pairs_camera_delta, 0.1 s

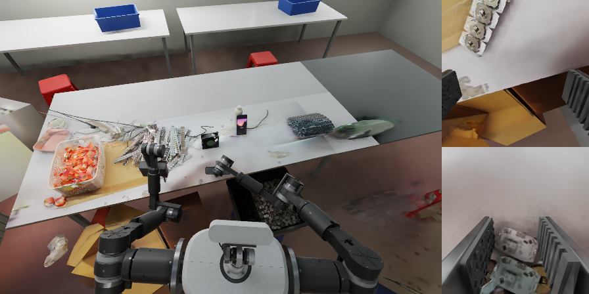R -19 144 1357, -2 5 100, 100 1 2, 32. L -367 188 1224, -1 64 77, 100 5 -3, 80. Camera 1163, 2 -63 -78

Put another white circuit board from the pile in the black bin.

R: position x=+0 y=-3 z=-3 grip=-6 | L: position x=+0 y=+0 z=+0
